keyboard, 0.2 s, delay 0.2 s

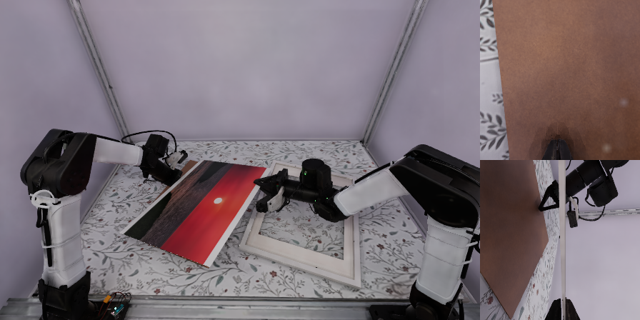R 48 514 512, -87 19 45, -13 -98 16, 1. L -255 633 644, 27 86 42, 87 -3 -50, 0. Camera 650, -1 63 77, 100 2 0

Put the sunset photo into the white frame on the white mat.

R> d18 r9 s15 k3 q1 j2 x1 L> d3 r1 s4 k1 e2
